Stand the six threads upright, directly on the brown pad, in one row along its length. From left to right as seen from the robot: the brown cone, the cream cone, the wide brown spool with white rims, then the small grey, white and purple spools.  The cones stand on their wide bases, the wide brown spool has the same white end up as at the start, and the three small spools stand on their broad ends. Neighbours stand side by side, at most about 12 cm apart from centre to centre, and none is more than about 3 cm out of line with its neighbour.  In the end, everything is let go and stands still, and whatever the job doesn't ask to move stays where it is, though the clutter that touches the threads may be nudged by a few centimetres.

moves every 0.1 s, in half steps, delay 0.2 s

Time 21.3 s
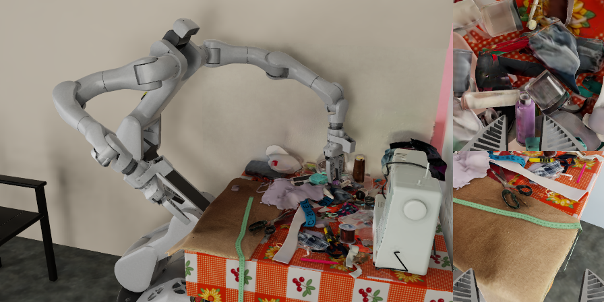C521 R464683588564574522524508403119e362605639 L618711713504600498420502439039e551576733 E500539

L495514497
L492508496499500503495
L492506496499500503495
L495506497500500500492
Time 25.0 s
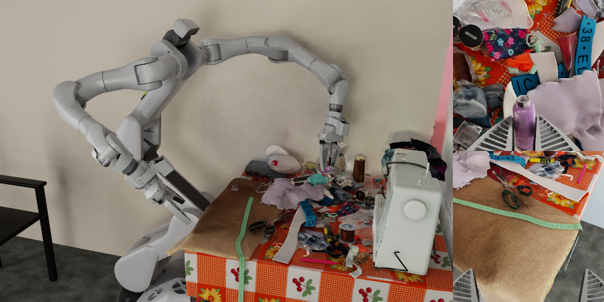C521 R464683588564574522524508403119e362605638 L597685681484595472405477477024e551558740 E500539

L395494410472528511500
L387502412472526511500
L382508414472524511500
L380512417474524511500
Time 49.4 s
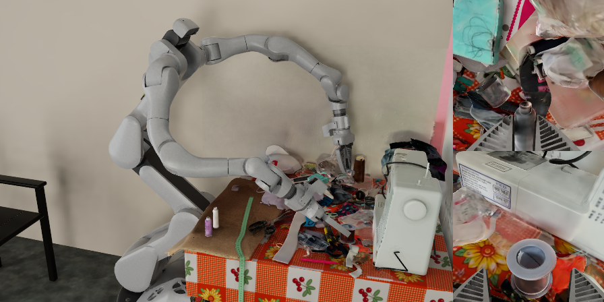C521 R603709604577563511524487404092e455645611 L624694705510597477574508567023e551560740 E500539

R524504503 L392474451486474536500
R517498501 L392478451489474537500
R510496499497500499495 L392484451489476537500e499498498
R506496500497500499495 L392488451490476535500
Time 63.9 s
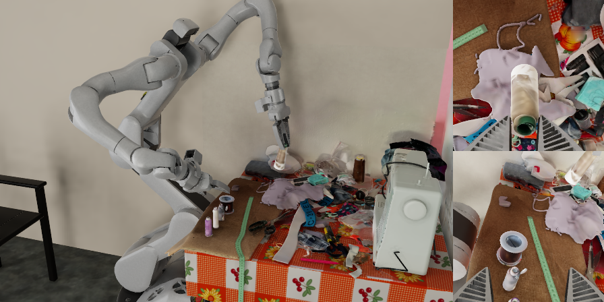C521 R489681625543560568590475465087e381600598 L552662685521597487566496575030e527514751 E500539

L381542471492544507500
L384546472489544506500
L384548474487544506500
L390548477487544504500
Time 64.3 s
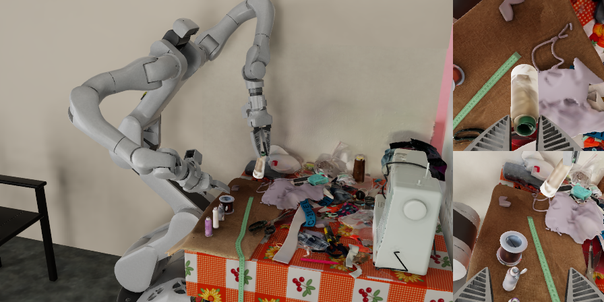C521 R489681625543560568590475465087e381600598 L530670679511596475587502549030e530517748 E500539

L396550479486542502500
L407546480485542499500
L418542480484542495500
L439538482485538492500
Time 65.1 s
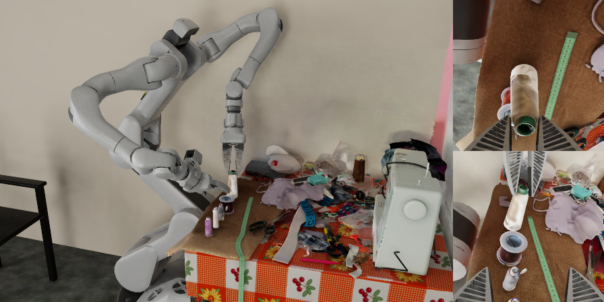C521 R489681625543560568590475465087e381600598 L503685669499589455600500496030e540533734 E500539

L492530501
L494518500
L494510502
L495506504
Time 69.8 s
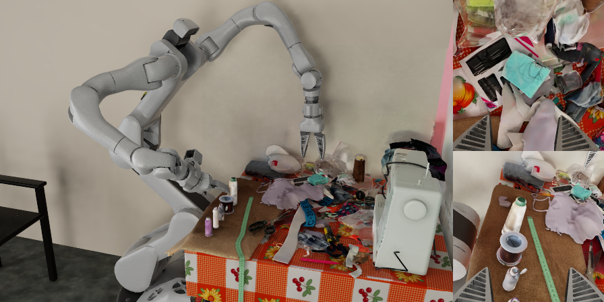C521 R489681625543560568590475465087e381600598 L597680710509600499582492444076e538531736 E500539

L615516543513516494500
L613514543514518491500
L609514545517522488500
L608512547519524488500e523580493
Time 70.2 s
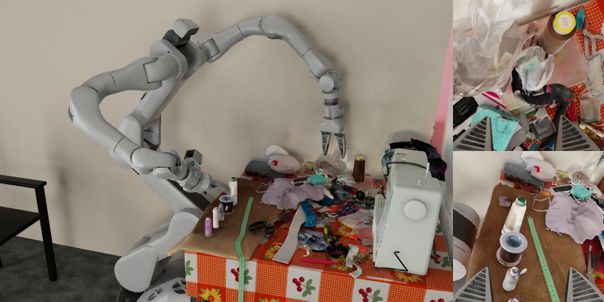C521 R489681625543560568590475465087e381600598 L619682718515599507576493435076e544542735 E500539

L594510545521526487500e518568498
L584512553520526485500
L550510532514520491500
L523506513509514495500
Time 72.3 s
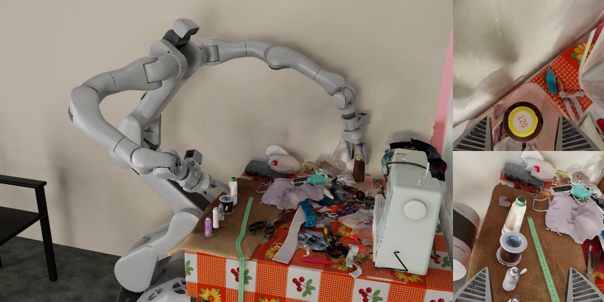C521 R489681625543560568590475465087e381600598 L650694733533592520555498417076e550574730 E500539

L501516502e491548490
L500508500501502502495e493532492
L500502494501502502495
L497502503501500502492
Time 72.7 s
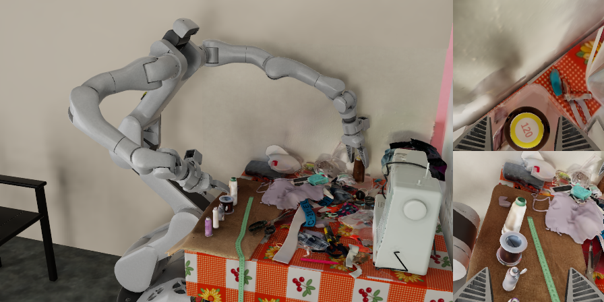C521 R489681625543560568590475465087e381600598 L651698734533592520555499417075e548584728 E500539

L499502503500500500492e503494503
L500500500500502500492e503490503
L503496503500500500492
L501496497500500500492
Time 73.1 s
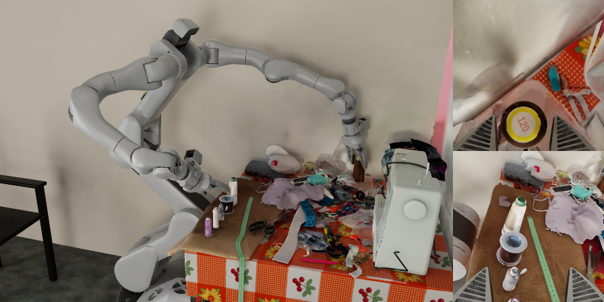C521 R489681625543560568590475465087e381600598 L650699735532593520554499416061e548586727 E500539

L499502498500500500492
L498502501500500500492
L498502501500500500492
L499502503500500500495
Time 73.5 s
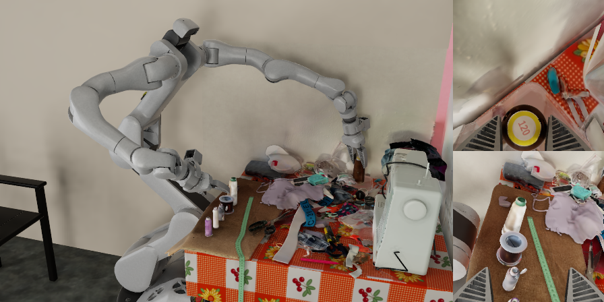C521 R489681625543560568590475465087e381600598 L651698734533592520555499416052e548586727 E500539

L500500500500500500495
L498496501500500500506
L498492501
L495472497e511438515
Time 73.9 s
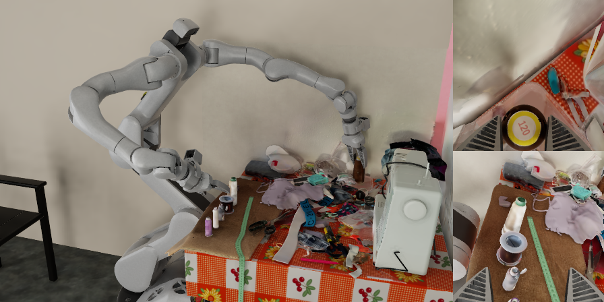C521 R489681625543560568590475465087e381600598 L651698734532592520555499416052e548584728 E500539

L497452497e510420518
L500422494
L499410492
L503426495
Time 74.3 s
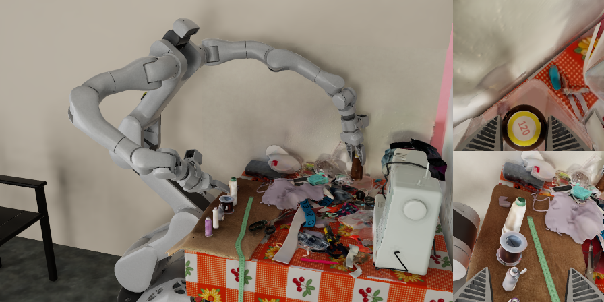C521 R489681625543560568590475465087e381600598 L648694733531593520554500416052e550573730 E500539

L506450498
L503476501
L503488501
L503494501
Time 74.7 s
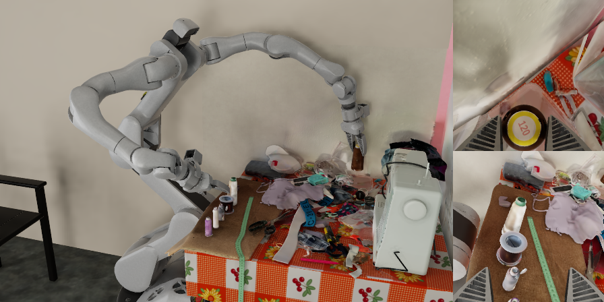C521 R489681625543560568590475465087e381600598 L648682732532593520554499416052e549561733 E500539

L503496503
L503496503
hold
hold
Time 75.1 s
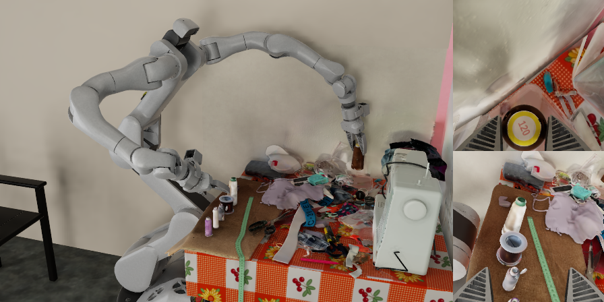C521 R489681625543560568590475465087e381600598 L648682732532593520554499416052e549560733 E500539

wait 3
L494498494498496501500
L487496487496494499500
L462486468491482499500
L442476451485472499500
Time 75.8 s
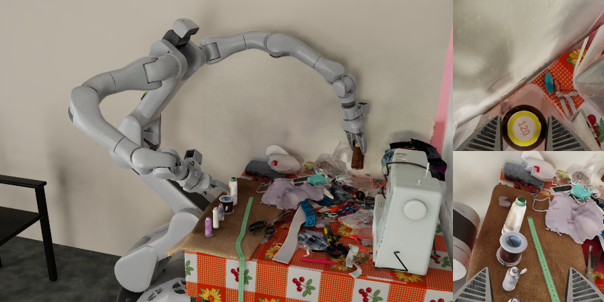C521 R489681625543560568590475465087e381600598 L647681732532593520557498418052e549557733 E500539

L430468445484468497500
L423466445484466495500
L413468446482466497500
L406470451483466499500
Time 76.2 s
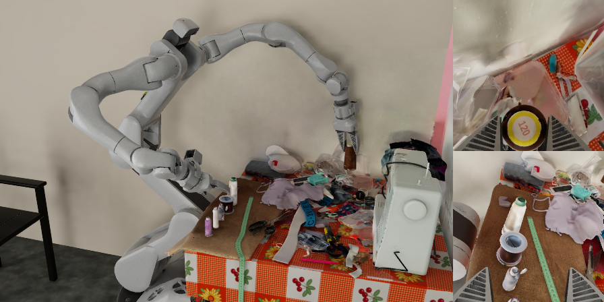C521 R489681625543560568590475465087e381600598 L632677721529595516574489434052e545544736 E500539

L401472454485466499500
L395474456487468500500
L391478462488470502500
L390482464490470501500
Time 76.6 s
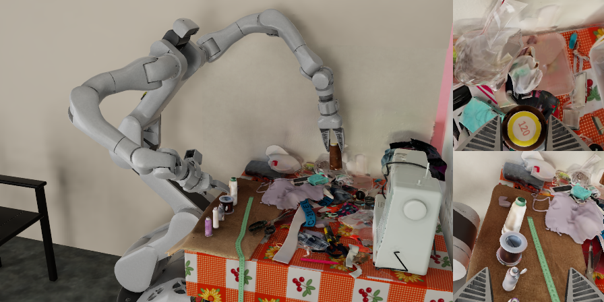C521 R489681625543560568590475465087e381600598 L613673711525596511587483454052e541533739 E500539

L390486471492472502500e475464502
L391488474492474502500e477468499
L400488471492478502500
L405492478495482504500
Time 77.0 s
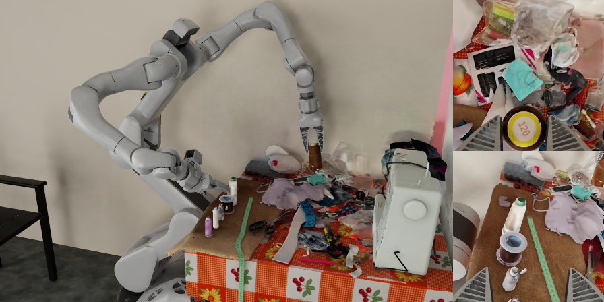C521 R489681625543560568590475465087e381600598 L589671704520598509596483476052e537526741 E500539

L410498483497482503500
L412500482497484503500
L410502483499484504500
L408502482499484504500e478482471
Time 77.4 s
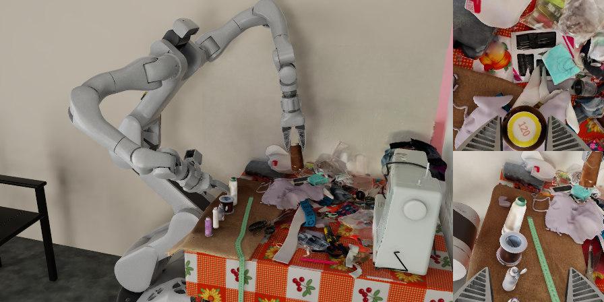C521 R489681625543560568590475465087e381600598 L566669698515599507599485494052e534522740 E500539

L403506481499486504500
L399508480499486504500
L393514480504486505500
L388520478506486506500
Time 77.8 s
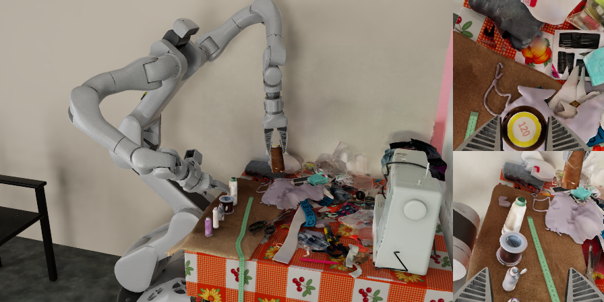C521 R489681625543560568590475465087e381600598 L547670696510599509599490505052e531520735 E500539

L386532480511486509500
L387540482514486510500
L401552481520490510500
L415562483526492510500
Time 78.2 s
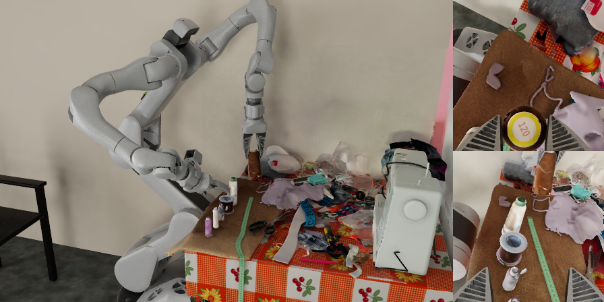C521 R489681625543560568590475465087e381600598 L520676692500599517598497519052e524523719 E500539

L441568487526496508500
L465570490525500507500e503614425
L481562494516502503500e526602462
L482560497506500504500
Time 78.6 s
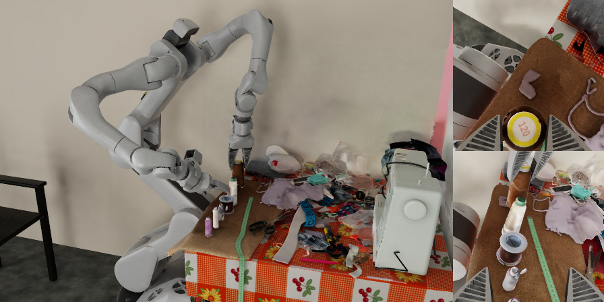C521 R489681625543560568590475465087e381600598 L509688689494594534597498523052e521537702 E500539

L487544500
L497532499
L499520496e532538513
L501512496e538536519
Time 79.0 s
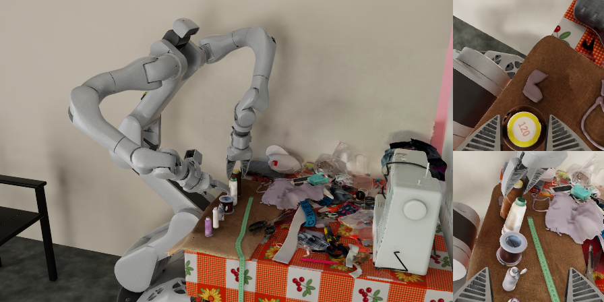C521 R489681625543560568590475465087e381600598 L506696690492592537597499523052e525549698 E500539

L499510498
L499508496
L500506494
L500506494
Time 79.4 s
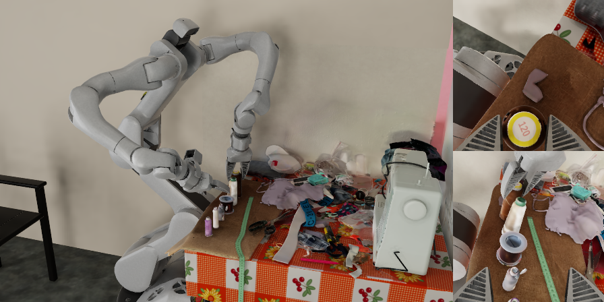C521 R489681625543560568590475465087e381600598 L506697690492592537597499523052e529553700 E500539

L500506494
L500506494
L500506494
L500506494
L500506494
L500506494
L500506494
L500506494
L500506494
L500506494500500500527
L500506494500500500527
L501504497500500500515
hold
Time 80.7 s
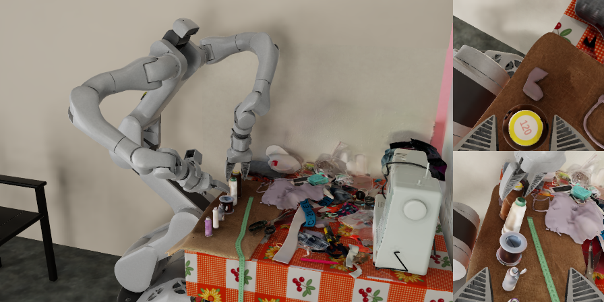C521 R489681625543560568590475465087e381600598 L506698689492592537597499523069e529553700 E500539

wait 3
L501494497
L503488495
L504460486
L503434478e506470517
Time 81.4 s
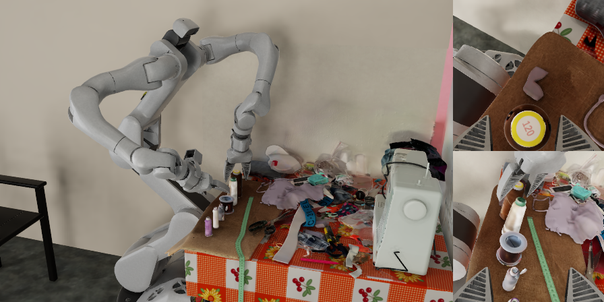C521 R489681625543560568590475465087e381600598 L506697689492592537597499523077e529552701 E500539

L509414476e505456522
L510406480
L512428484
L511456488
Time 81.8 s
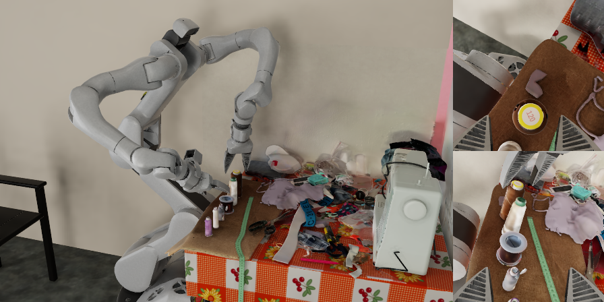C521 R489681625543560568590475465087e381600598 L506682685491592538597500523077e528546703 E500539

L504480494e506492511
L501492497e509500510
L496498501
L494498500
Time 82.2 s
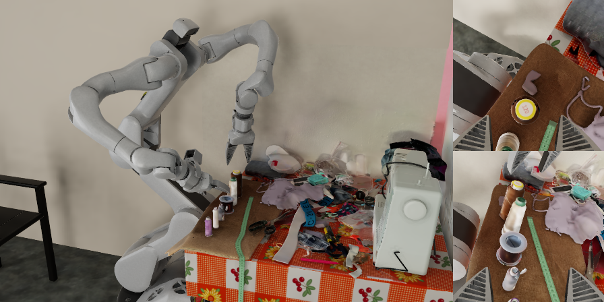C521 R489681625543560568590475465087e381600598 L508676683493592537597499523077e527542704 E500539

L496498499
L496498499
hold
hold
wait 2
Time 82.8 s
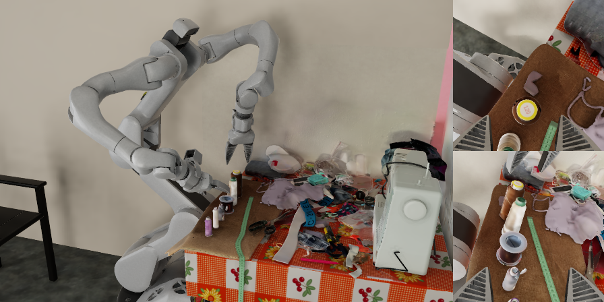C521 R489681625543560568590475465087e381600598 L508676683492592537597499523077e527542704 E500539

hold
hold
hold
hold
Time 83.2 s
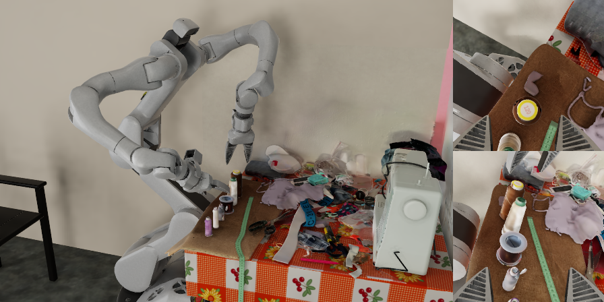C521 R489681625543560568590475465087e381600598 L508676683492592537597499523077e527542704 E500539

hold
hold
hold
hold
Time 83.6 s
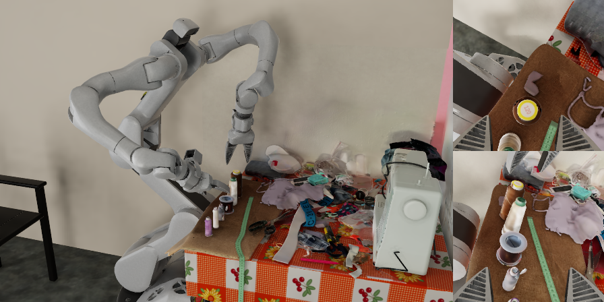C521 R489681625543560568590475465087e381600598 L508676683492592537597499523077e527542704 E500539

hold
hold
hold
hold
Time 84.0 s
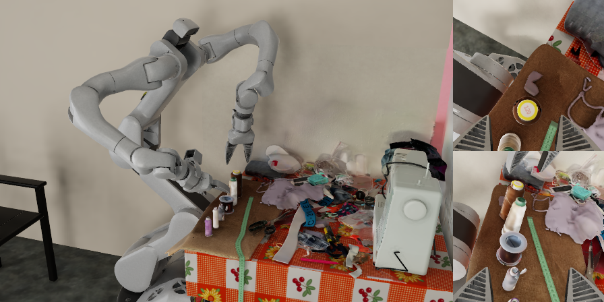C521 R489681625543560568590475465087e381600598 L508676683492592537597499523077e527542704 E500539

done
